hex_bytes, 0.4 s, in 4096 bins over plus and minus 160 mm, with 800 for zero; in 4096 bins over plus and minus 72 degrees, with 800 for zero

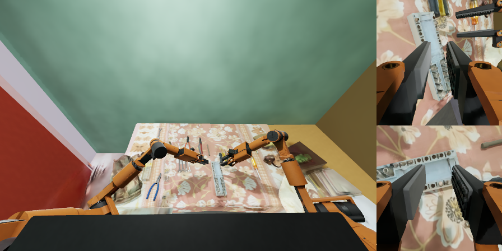R 213 701 416, -50 86 12, 22 0 97, 29. L 96 668 394, 75 65 10, 65 -72 -23, 16. Base. Camera 791, 0 69 73, 100 0 0

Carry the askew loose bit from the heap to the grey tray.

81981A7CC8698577629517FB81878E7F9801738C56800800800
